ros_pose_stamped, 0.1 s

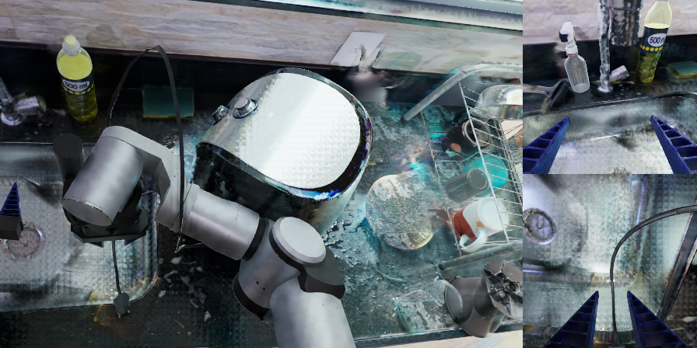R 357 10 9, -1 3 -100, 6 -100 -3, 38. L 438 214 103, 95 -15 -28, -16 -99 1, 103. Camera 146 -19 866, 36 -28 -89, -11 -96 26
right_pose: {position: {x: 0.3569, y: 0.0105, z: 0.0093}, orientation: {x: -0.999, y: -0.032, z: 0.005, w: 0.013}}
right_gripper: {position: 0.0385}
left_pose: {position: {x: 0.4378, y: 0.2145, z: 0.1028}, orientation: {x: 0.797, y: -0.061, z: 0.599, w: 0.051}}
left_gripper: {position: 0.1034}

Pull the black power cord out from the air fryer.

right_pose: {position: {x: 0.3598, y: 0.0113, z: -0.0136}, orientation: {x: -0.998, y: -0.018, z: 0.054, w: 0.018}}
right_gripper: {position: 0.0369}
